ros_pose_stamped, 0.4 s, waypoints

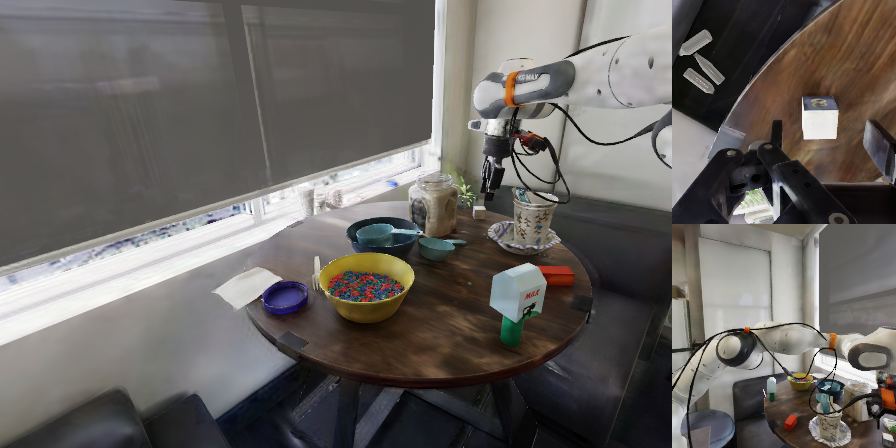R 680 -325 70, 12 5 -99, -55 84 -2, 62. Camera 294 622 405, 68 -63 -38, -70 -71 -8
pose: {position: {x: 0.6802, y: -0.3247, z: 0.0704}, orientation: {x: -0.286, y: 0.956, z: 0.008, w: 0.063}}
gripper: {position: 0.0622}

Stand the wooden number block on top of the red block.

pose: {position: {x: 0.6919, y: -0.3135, z: 0.0172}, orientation: {x: -0.298, y: 0.951, z: 0.026, w: 0.082}}
